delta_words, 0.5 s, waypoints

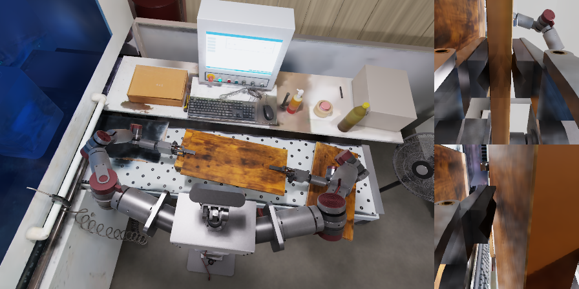R 315 1162 462, -97 -13 20, 13 -99 -3, 21. L -114 1169 552, 98 2 -21, 2 -100 0, 14. Camera 1379, 2 89 46, 100 -2 0

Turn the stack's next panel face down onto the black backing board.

R left 5 up 8 tipnear 10 tipright 1 close 21 L left 5 up 7 near 3 tipnear 10 tipleft 2 close 14
